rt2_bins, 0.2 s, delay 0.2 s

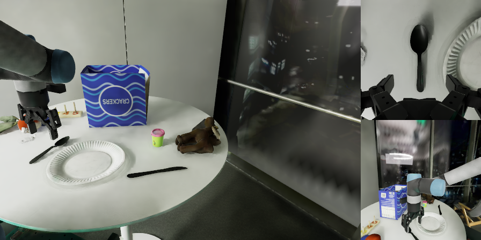R 336 262 73, -1 0 -100, 4 -100 0, 85. Camera -57 -370 438, 84 33 -43, 39 -92 5

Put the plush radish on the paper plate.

0 128 128 128 128 128 128 0
